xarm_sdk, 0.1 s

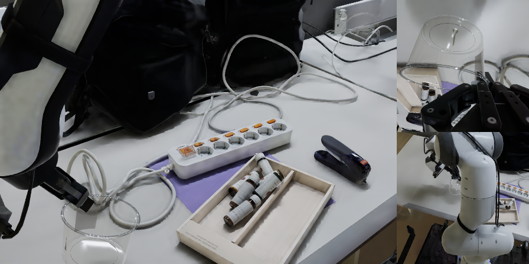R 495 236 114, 6 -46 -89, 97 25 -6, 6. Camera 20 359 544, 67 -50 -55, -60 -80 0
arm.set_servo_cartesian([494.6, 236.2, 114.2, -175.9, 27.4, 106.4])
arm.set_gripper_position(58)

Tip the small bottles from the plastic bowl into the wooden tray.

arm.set_servo_cartesian([508.3, 249.6, 89.8, -175.1, 40.2, 107.9])
arm.set_gripper_position(0)
